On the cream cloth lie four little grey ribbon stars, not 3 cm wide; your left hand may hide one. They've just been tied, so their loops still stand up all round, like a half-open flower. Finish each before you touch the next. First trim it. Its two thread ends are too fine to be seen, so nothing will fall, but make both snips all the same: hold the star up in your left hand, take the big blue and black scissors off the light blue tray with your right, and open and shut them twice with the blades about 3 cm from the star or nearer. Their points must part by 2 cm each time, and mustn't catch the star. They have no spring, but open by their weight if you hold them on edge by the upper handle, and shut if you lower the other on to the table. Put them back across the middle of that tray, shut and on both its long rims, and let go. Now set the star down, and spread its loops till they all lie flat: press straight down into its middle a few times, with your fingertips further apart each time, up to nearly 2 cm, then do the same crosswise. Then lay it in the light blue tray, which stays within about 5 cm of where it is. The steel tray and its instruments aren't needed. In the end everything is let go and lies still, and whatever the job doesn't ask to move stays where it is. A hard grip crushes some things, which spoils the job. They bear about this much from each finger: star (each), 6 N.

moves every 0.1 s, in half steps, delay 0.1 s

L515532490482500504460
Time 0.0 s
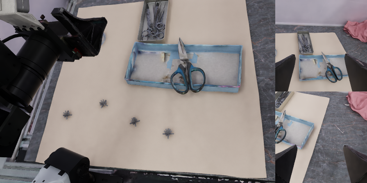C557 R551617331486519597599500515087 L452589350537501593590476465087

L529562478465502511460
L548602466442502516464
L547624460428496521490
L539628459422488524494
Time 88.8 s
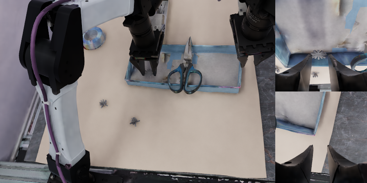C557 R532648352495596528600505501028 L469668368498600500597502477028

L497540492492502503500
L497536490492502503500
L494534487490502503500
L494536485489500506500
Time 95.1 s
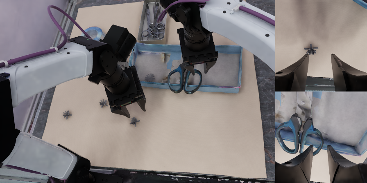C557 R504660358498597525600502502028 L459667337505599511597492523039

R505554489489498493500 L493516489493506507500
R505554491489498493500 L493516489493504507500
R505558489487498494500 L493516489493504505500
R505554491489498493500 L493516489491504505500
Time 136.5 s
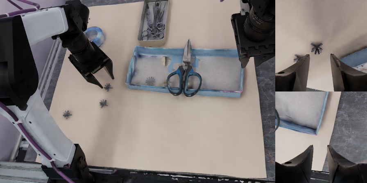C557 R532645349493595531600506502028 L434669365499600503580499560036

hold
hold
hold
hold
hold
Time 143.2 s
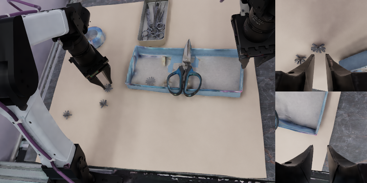C557 R532646349494595531600506502028 L434670364499600501580500560018

L502496504
hold
hold
hold
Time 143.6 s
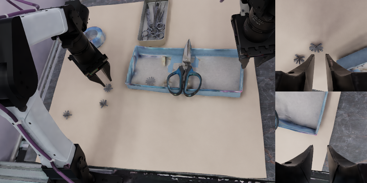C557 R532646349494595531600506502028 L434668365499600503580498560018

hold
L501510496496500501500
L501516492494500501500
L501522492492500501500
L498528488488500500500
L498532486486500500500
L498534486486500500500
L500530488488500500500
L501526490490500501500
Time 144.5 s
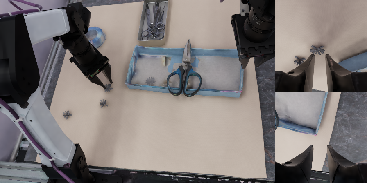C557 R532646349494595531600506502028 L434671364499600500580501560018

L501522492492500501500
L501520492492500501500
L499518492494500501500
L499518492494500501500
L499518492494500501500
L499518492492500501500
L499518492492500501500
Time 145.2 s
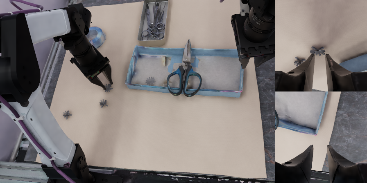C557 R532646349494595531600506502028 L434672364499600499580501560018

L499514492494500501500
L499508496
L499508494
L499508494
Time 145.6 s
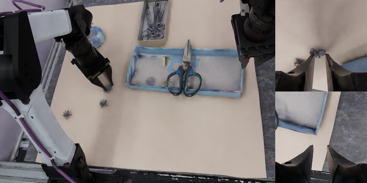C557 R532646349494595531600506502028 L434673364499600497580502560018

L499478504508500499500
L500450514520500497500
L501430520528500498500
L503412526536500497500
L505424520530526500500
L505450509521552503500
L508482499507592511500
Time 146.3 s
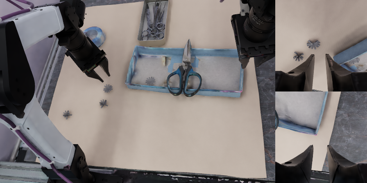C557 R532646349494595531600506502028 L434664367500600510582494557018

L512498496502622514500
L512504498500644516500
L508510499498654516500
L504508499498660516500
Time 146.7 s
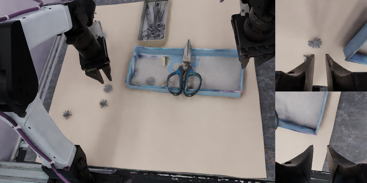C557 R532646349494595531600506502028 L437665365500600509600499508018

L504506501500662514500
L502508502497644510500
L500512500495626509500
L498512496495586507500
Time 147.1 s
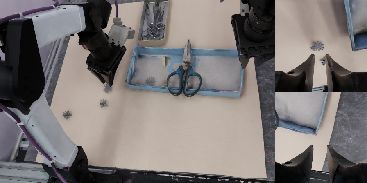C557 R532646349494595531600506502028 L438667365500600506580504441018

L497508494497554504500
L497502494498530502500
L498498496500516500500
L499498494500510498500
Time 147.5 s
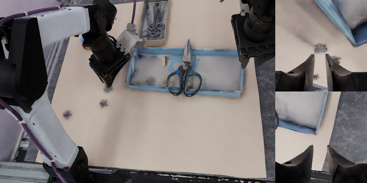C557 R532646349494595531600506502028 L438669365499600504562504422018

L501498494500508498500
L501498494
L502496498
L502494500
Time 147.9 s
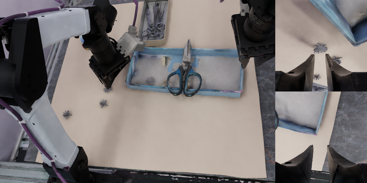C557 R532646349494595531600506502028 L438670364499600503559503419018

L502492502
L502492504
L504492503
L504492503
L502494504
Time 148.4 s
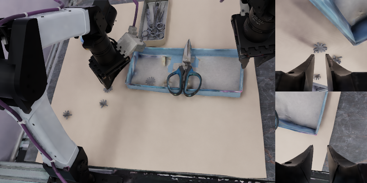C557 R532646349494595531600506502028 L437669364499600504558503419018

L502498502
hold
hold
L502508500498498500487
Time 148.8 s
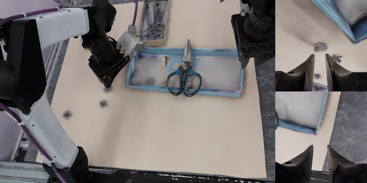C557 R532646349494595531600506502028 L438669364499600504558504419018

L502514500494498501487
L502520498492498501492
L501526496490500501500
L501530494488500504500
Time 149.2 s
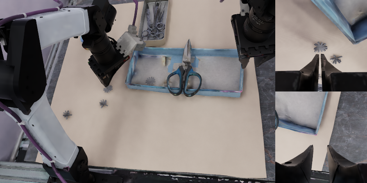C557 R532646349494595531600506502028 L438669364499600504558504419002

L501530494488500504500
L501526494490498501500
L499522496492498501500
L500518498492498501500
